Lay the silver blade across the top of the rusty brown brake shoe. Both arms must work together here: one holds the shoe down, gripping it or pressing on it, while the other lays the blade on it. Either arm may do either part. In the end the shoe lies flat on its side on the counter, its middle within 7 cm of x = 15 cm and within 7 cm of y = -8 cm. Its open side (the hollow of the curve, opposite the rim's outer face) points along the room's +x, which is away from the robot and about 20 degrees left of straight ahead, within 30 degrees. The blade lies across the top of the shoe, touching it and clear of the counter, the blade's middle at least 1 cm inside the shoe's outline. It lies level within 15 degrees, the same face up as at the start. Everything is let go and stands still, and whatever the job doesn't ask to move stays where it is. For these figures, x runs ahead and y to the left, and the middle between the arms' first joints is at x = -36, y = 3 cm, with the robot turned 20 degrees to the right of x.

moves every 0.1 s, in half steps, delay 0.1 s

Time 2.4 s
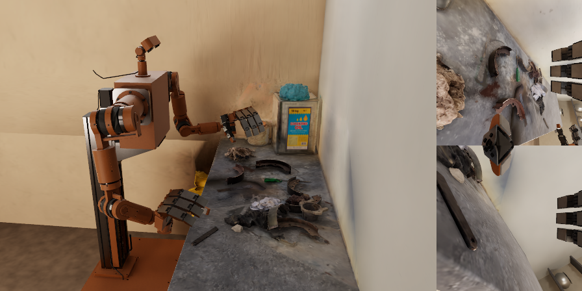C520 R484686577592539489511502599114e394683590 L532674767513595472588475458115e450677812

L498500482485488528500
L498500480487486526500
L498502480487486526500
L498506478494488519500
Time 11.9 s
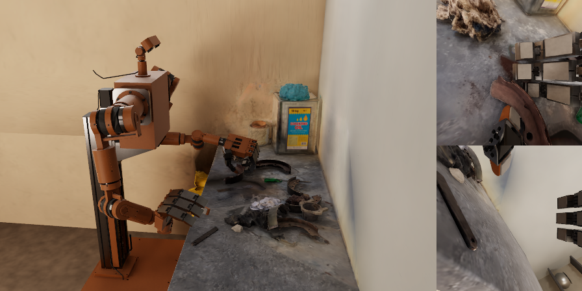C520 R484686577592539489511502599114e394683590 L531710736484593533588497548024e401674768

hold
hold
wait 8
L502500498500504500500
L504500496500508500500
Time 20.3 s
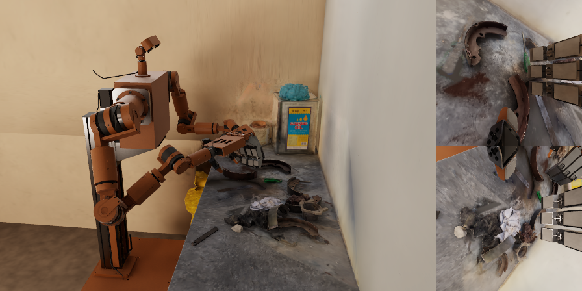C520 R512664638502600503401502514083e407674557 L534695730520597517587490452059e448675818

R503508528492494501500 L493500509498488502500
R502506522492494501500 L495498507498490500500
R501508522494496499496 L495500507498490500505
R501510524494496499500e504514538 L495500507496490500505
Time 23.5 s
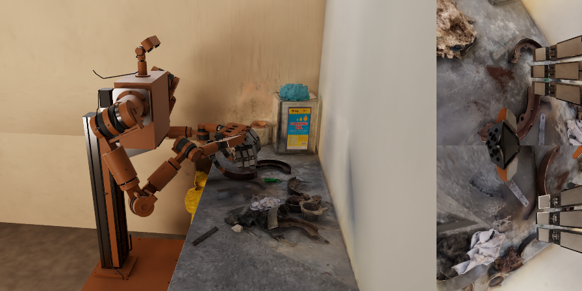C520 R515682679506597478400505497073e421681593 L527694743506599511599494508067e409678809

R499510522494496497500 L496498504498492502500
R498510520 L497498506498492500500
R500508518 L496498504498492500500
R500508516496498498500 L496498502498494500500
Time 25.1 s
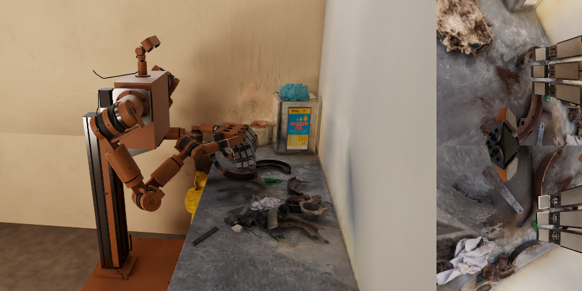C520 R515688691509596472401507492073e424681602 L525694746502600508597496523067e399677800

R500502502 L498500500500498500505
R498502502
R498500502498498498500
R498502504 L500500502500496500500
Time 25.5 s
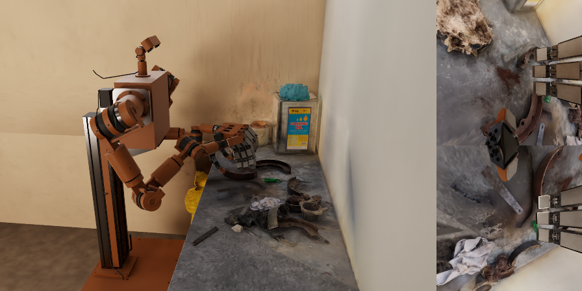C520 R515688692509595472401507492073e424681602 L525694746502600508597496524071e398677800

R498502504 L498500502
R500502502
R500500502
R498502502 L500500502498498502500
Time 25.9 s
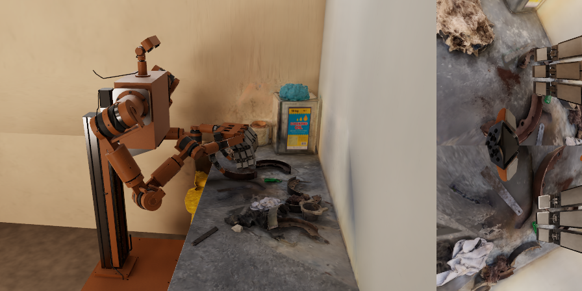C520 R515689692509595471401507492073e424680603 L525694746502600508597496525071e397676799

R498502502498500500500
R500502502 L498500502500496500500e492498487
R500500504e509498493 L498498502e490498485
Re509500491
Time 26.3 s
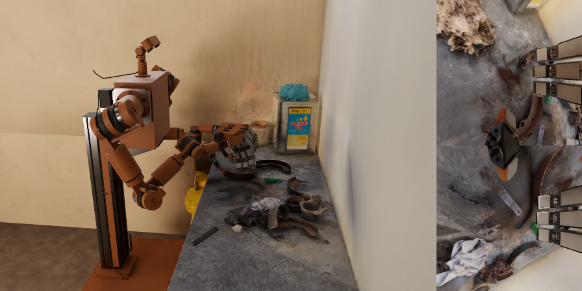C520 R515689694509595471401507492073e424680604 L525694747502600508596496527071e397676798

hold
hold
hold
hold
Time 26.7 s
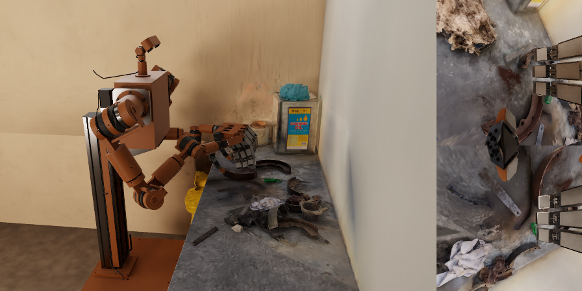C520 R515689694509595471401507491073e425680603 L525694746501600507596497527071e397676798

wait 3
R508506497498494500500
R517510494500492500500
R523512493500492500500
R525512493500490500500
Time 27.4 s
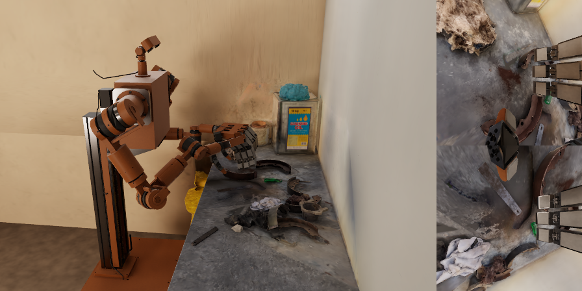C520 R517690693511595470401507488073e430679599 L525694746501600507596497527071e396676798

R523510493500490500500
R523510491500492500500
R521510494500492500500
R521510494500492500500
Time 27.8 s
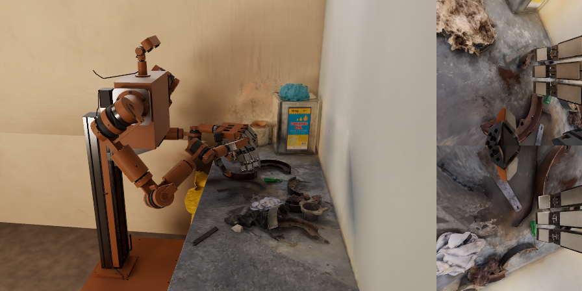C520 R522693692513595471402508481073e438676592 L525694746501600507596497527071e396676798

R523510491500492500500
R523512491502492500500
R523512493502490502500
R523510493500490502500
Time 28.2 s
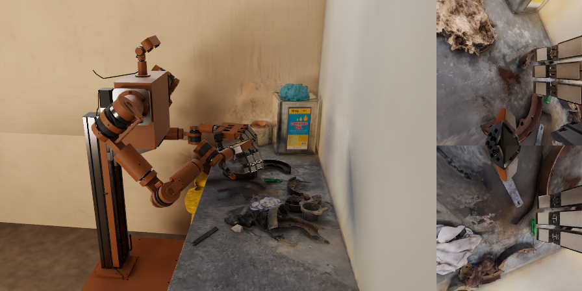C520 R527696690516595472404508474073e446672586 L525694746501600507596497527071e396676798

R523510493500492502500
R523510493500492500500
R521512494500492500500
R519512494500492502500
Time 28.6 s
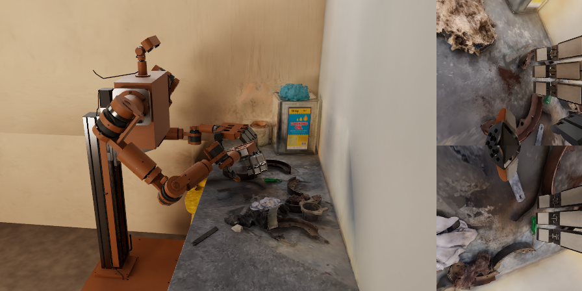C520 R533698689518595473406508468073e453668583 L525694746501600507596497527071e396676798

R519514494500492502500
R521514494502492502500
R518512496502492502500
R516510496500494502500
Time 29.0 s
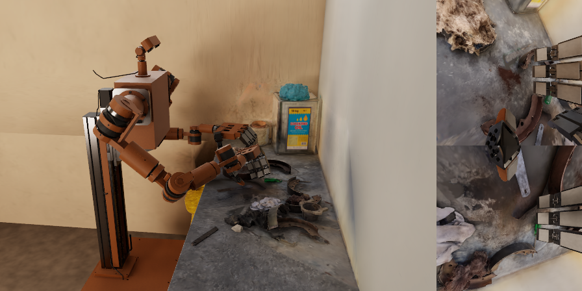C520 R537702686519595473408508462073e457665584 L525694746501600507596497527071e396676798

R510506497
R508508499500496500500
R508512497
R506510499502496500500
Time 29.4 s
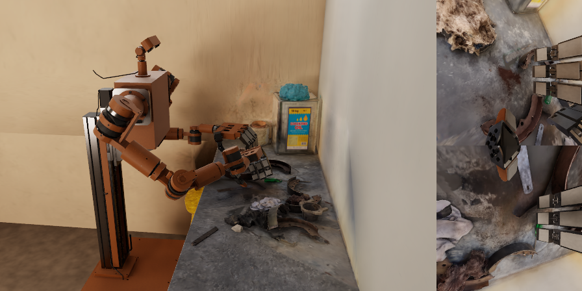C520 R540704686519595474409507459073e459664586 L525694746501600507596497527071e396676798

R508510497
R506508499500496502500
R506508499
R506506499
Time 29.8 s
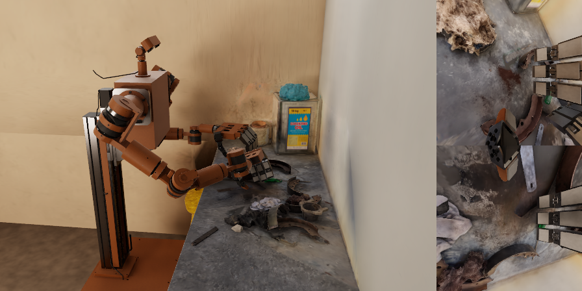C520 R541706685520595475410507457073e460663587 L525694746501600507596497527071e396676798

R504506500
R502504500500498500500
R500504500
R500506500
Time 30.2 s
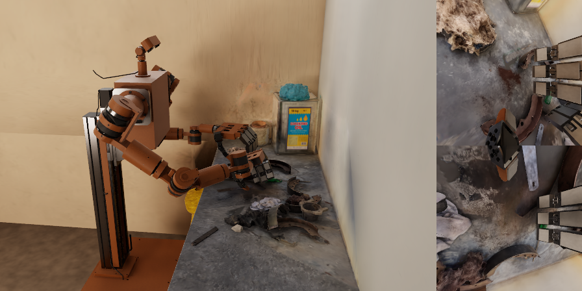C520 R542707685520595475410507456073e461662589 L525694746501600507596497527071e396676798

R500506500
R500506500e493506513
R500506500e494506515
hold
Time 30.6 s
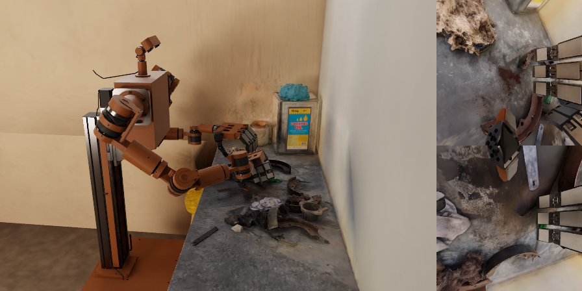C520 R543708685520595475410507456073e461662590 L525694746501600507596497527071e396676798

R500504500
R500506500
R500506500
R500504500
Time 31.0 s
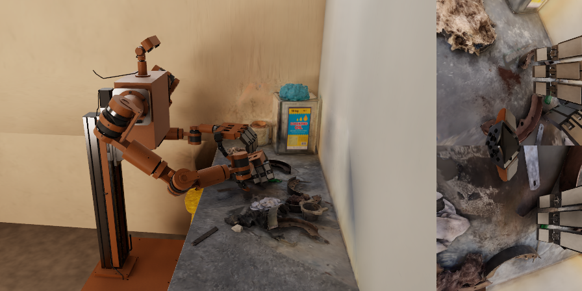C520 R543709685520595475410507456073e460663591 L525694746501600507596497527071e396676798

R500504500
R500504500
R500504500
R500506500
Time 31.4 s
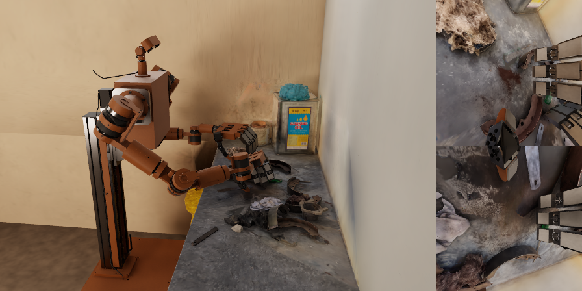C520 R543709685520595475410508456072e460663591 L525694746501600507596497527071e396676798

R498504500
hold
hold
hold
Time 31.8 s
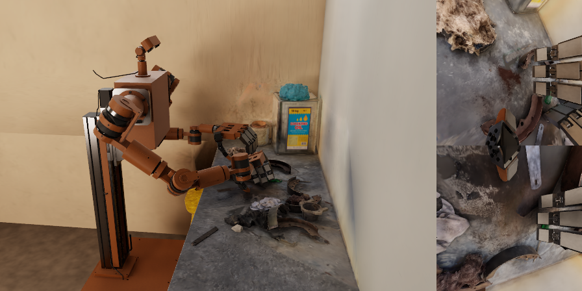C520 R543710685521595475410508456072e460663591 L525694746501600507596497527071e396676796

hold
R496502498 L493504493502494500500
R491500495500498500500 L488506487502488500500
R489500493500496500500 L486510480498486500500
R494500497 L490506487498492502500
L496502496
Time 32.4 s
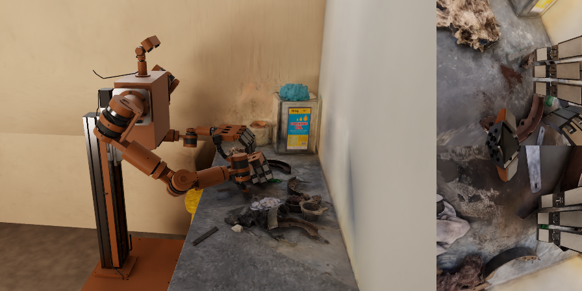C520 R541710685521595476411508455072e459663591 L523695744502600508594496534071e391674787

hold
hold
hold
R496500496 L497502492496496498500
R491500493500496500500 L494506487492494497500
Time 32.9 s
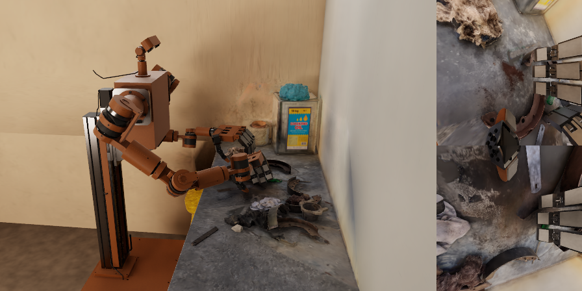C520 R541710685521595476411508455072e459663590 L523695744502600507593496535071e389672784

R487500491500494500500 L488506479490490497500
R485500490500494500500 L483508478492486497500
R485500490500494500500 L483506476488486497500
R487500491 L486506481490488499500e478472466
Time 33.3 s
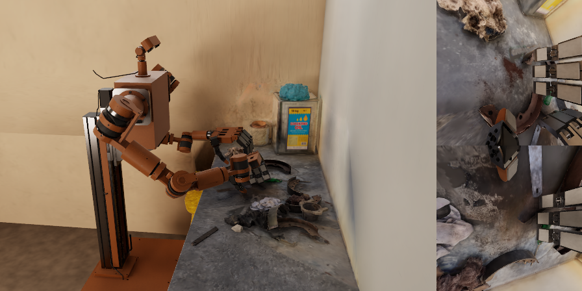C520 R538710683522595477413508451073e459664588 L520697740505600502590495543071e384666768

R485500492500494500500 L484506484496488500495e477470472
R483500492500490500500 L480508482496486500495
R485500492500490500500 L482508482498484500500
R487500491500492500500 L484506484498486500500e483468476
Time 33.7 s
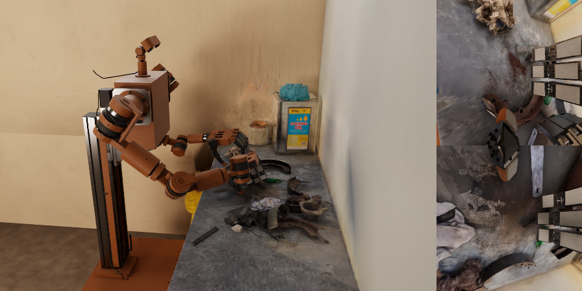C520 R535710681523595478416508446073e458664586 L517698736505600501586495552065e380658758

R485500492500492500500 L489512489500492502500e486488504
R485500492500492500500 L493516495500496504500
R487500493500494500500 L493516495502496504500
R487500493500494500500 L496514496504496504500
